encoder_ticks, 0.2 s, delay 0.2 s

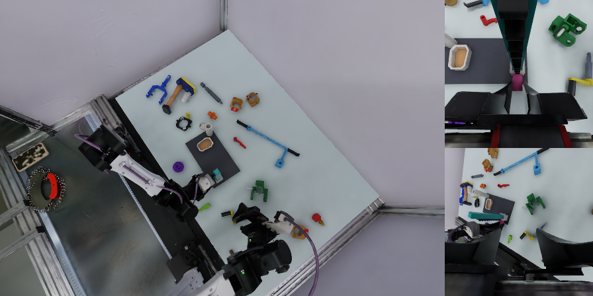R joints -10 65 53 -37 -38 -2, 283 -246 193, 61 52 -60, 29 -85 -43, 85. L joints -76 115 66 -13 -56 -58, 223 -60 42, 87 -5 -49, -5 -100 1, 24. Camera 217 -169 955, 15 21 -97, 81 -59 0
1934,2788,2651,1627,1613,2027,85,1187,3361,2795,1898,1413,1384,24

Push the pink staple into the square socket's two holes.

1934,2788,2651,1627,1613,2027,85,1187,3358,2786,1910,1413,1384,14
